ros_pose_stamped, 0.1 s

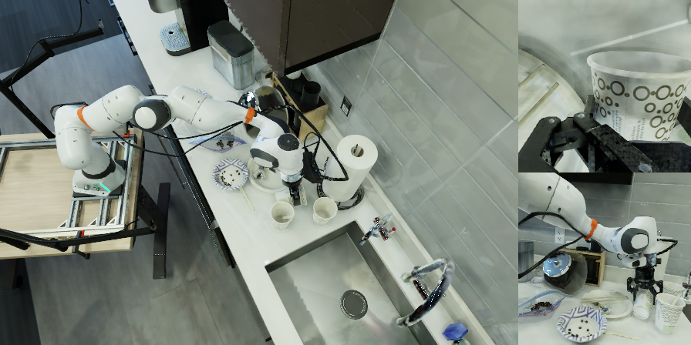R 792 -173 44, 13 -13 -98, 11 -98 14, 77. Camera 625 -707 1307, 2 46 -89, 100 -6 0
pose: {position: {x: 0.7920, y: -0.1729, z: 0.0437}, orientation: {x: 0.994, y: 0.061, z: 0.059, w: 0.067}}
gripper: {position: 0.0774}

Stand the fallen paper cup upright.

pose: {position: {x: 0.7889, y: -0.1646, z: 0.0742}, orientation: {x: 0.994, y: 0.057, z: 0.058, w: 0.066}}
gripper: {position: 0.0766}
